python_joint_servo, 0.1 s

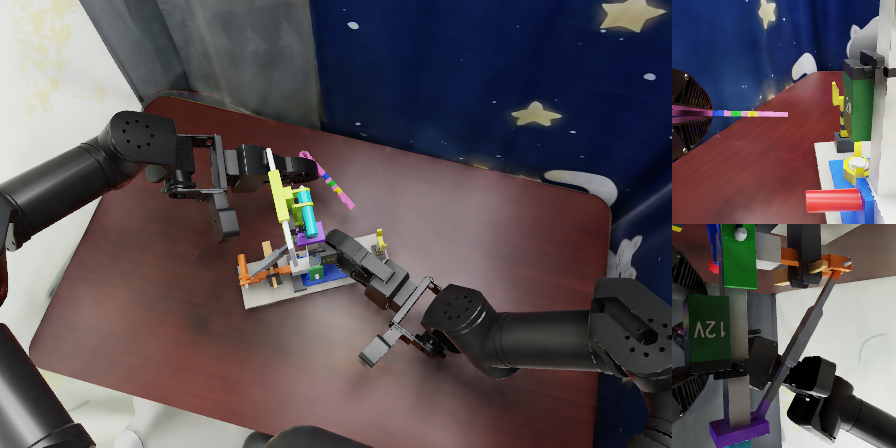R joints -101 -22 144 -111 -6 17 -53, 425 98 126, 40 91 1, 2 -2 100, 54. L joints -103 56 -126 -80 -20 -36 14, 546 166 125, 41 -80 -43, -11 43 -90, 5. Camera 148 14 969, 35 9 -93, 26 -97 0
right.servo_j([-1.762, -0.391, 2.512, -1.946, -0.103, 0.303, -0.930])
right.gripper.move(0.054)
left.servo_j([-1.792, 0.980, -2.196, -1.395, -0.354, -0.622, 0.248])
left.gripper.move(0.005)

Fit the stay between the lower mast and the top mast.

right.servo_j([-1.761, -0.390, 2.512, -1.944, -0.102, 0.302, -0.930])
right.gripper.move(0.019)
left.gripper.move(0.000)
